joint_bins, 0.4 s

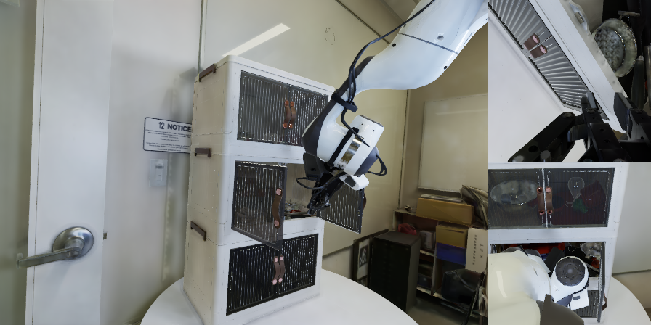R joints 18 22 -19 -124 63 178 67, 664 -94 369, 55 -6 -83, 66 -58 48, 25. Camera 143 555 536, 82 -57 -3, -57 -82 6

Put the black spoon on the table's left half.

128 130 127 129 128 129 130 73
